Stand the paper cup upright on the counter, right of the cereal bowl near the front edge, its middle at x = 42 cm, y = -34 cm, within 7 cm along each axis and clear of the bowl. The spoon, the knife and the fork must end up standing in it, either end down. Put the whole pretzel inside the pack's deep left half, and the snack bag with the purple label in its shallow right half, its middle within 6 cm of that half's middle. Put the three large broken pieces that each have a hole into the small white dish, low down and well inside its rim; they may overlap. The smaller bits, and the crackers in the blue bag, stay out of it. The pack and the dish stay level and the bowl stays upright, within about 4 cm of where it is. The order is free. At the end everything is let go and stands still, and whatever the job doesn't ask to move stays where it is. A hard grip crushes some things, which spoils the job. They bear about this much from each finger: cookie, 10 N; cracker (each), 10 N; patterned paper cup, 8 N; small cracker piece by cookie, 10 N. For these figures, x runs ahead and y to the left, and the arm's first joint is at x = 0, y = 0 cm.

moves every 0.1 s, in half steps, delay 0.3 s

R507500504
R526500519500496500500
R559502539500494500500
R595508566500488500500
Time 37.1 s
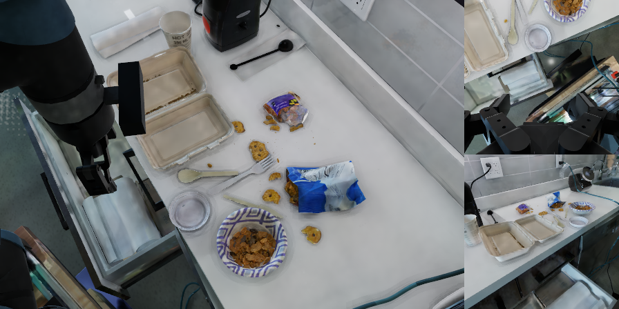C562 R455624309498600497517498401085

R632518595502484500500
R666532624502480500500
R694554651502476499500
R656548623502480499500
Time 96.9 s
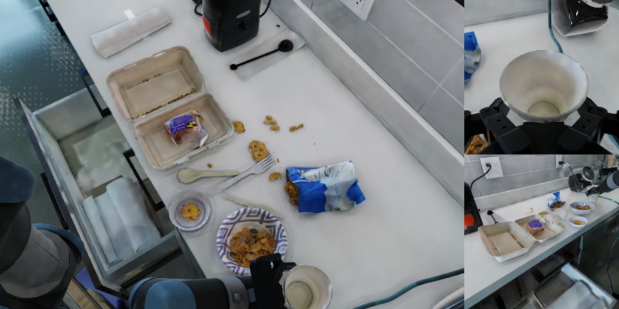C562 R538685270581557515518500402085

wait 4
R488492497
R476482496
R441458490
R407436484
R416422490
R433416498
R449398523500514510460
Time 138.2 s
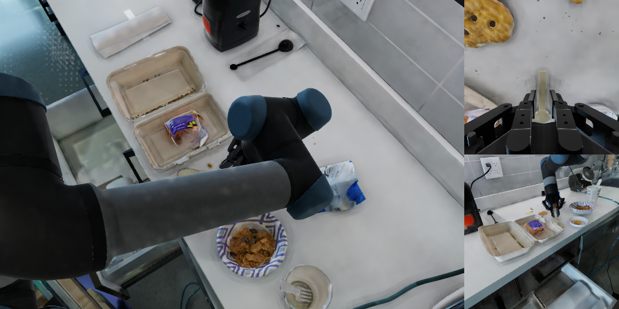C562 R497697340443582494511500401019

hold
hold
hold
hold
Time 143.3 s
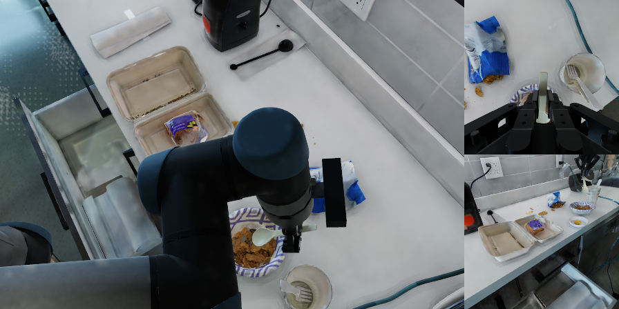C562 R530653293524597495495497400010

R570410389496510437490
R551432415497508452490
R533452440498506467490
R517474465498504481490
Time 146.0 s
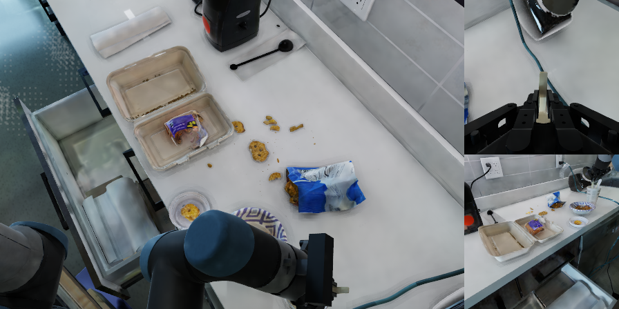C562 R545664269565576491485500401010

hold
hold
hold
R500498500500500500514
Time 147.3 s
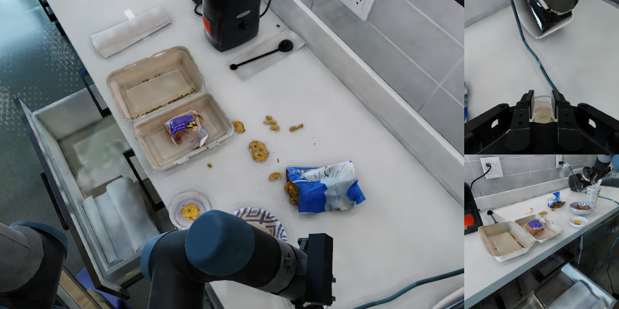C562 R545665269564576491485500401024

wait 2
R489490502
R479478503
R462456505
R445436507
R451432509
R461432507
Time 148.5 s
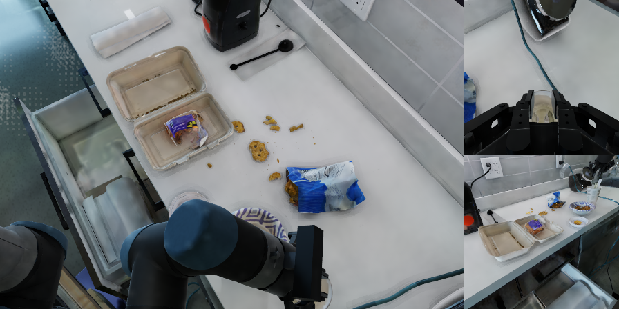C562 R539656270564576491485500401024

R491414502500480543512
R491438502499486529500
R494462501500492516500
R496482501500496508500
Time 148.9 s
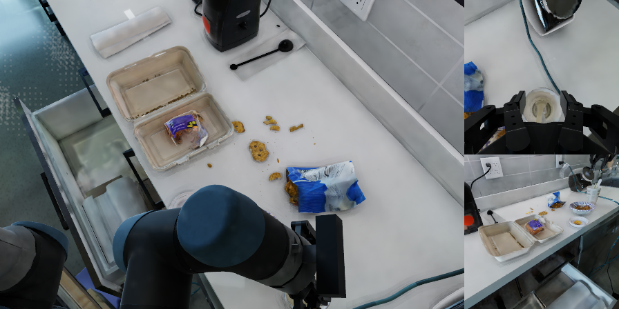C562 R538645270552586494493498400046

R498492501
hold
hold
hold
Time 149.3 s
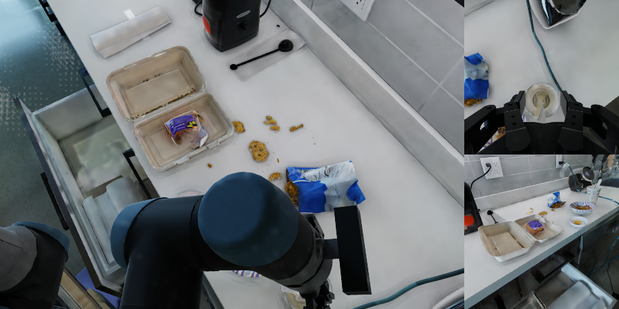C562 R537639270543590497498497400046

R503510515501500502500
R511528558504496507500
R517560625507492514500
R518596708510486525500
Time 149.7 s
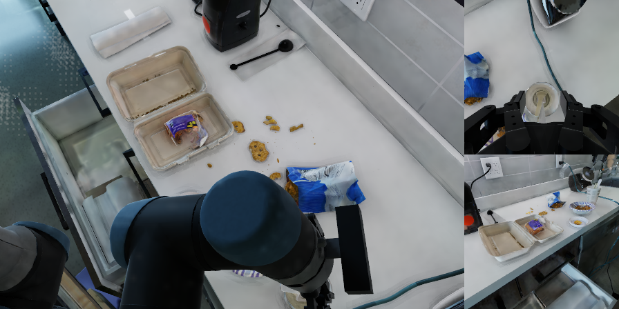C562 R537639270543590497498497400046

R513586686509488523500
R497616746510484529500
R492590689507488522500
R467624749505486530500
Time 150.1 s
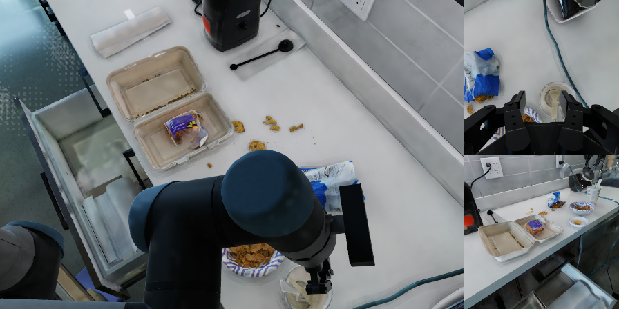C562 R539644283538593500501500400046

R468598694503490523500
R436634754499486531500
R443606696499490522500
R407640745495486528500
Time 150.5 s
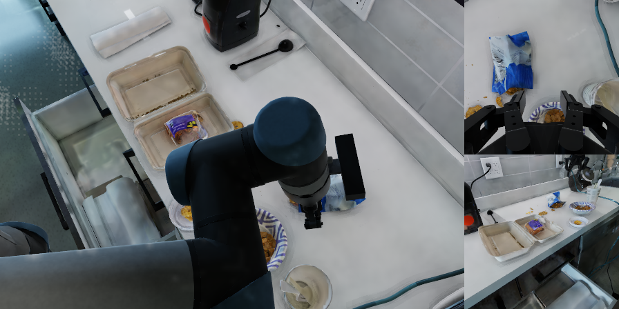C562 R539657309527596505507504400046

R421608687495490521500
R386636720492488525500
R407604665493490519500
R381622681491490520500
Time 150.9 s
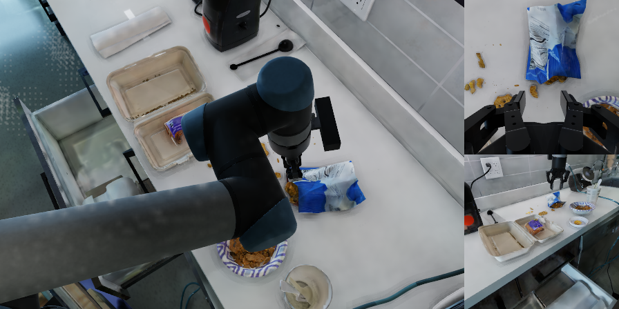C562 R532671336516599506511505401046

R373622673489490520500
R382608649490492516500
R411578608493494513500
R441550566494496507500
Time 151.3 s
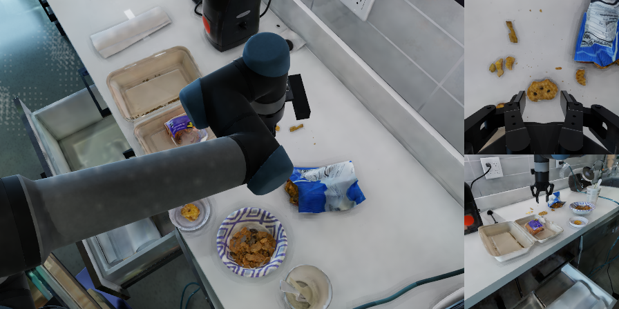C562 R521684356507600504515503401046

R467528535
R481514518
R492508508
R495504505
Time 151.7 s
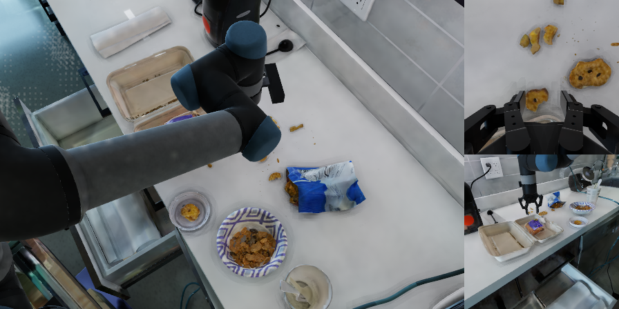C562 R508696373500600500518500402046

R497502503
hold
hold
hold
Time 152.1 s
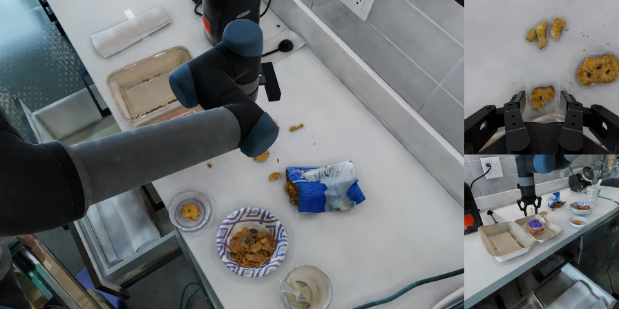C562 R507697374500600500519500402046

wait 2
R502502499
R502504499502498500500
R502506499500496500500
R500506498
R500508498
R499510498
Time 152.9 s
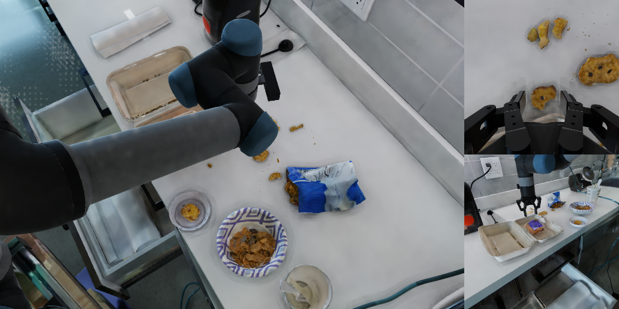C562 R507697375500600500519500402046

R499510498
R499510498
R499512498
R497510497
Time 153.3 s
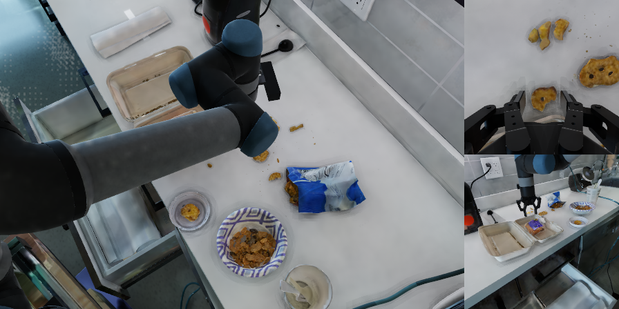C562 R507697375500600500520500402046

R497512495
R497512495
R497512495
R497514495
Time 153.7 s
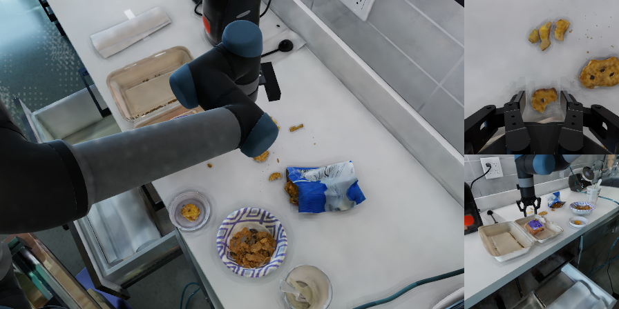C562 R507698375501600500520500402046

R497514497
R497514497
R497514497
R497514495
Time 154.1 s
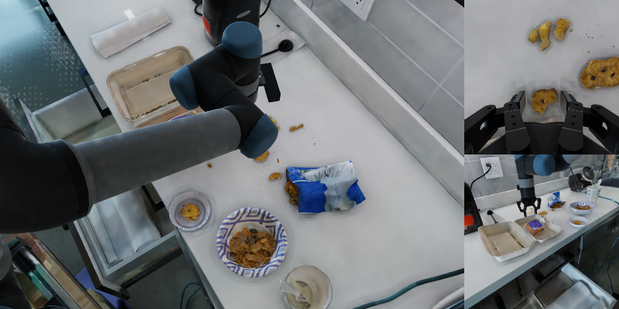C562 R507699375501600500520500402046

R497514495
R497514495
R497514495
R497514495
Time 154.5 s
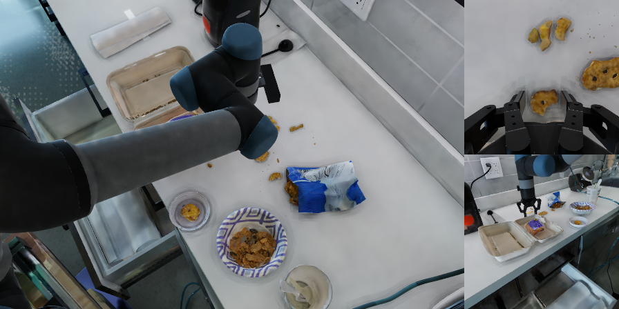C562 R507700375501600500520500402046

R497514497
R497514497
R497514495
R500500500
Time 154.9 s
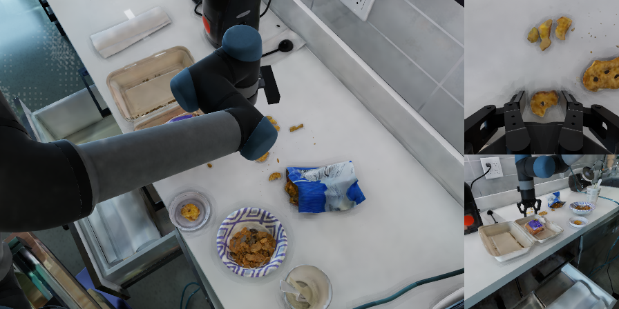C562 R507701375501600500520500402046

hold
R498498500
hold
hold
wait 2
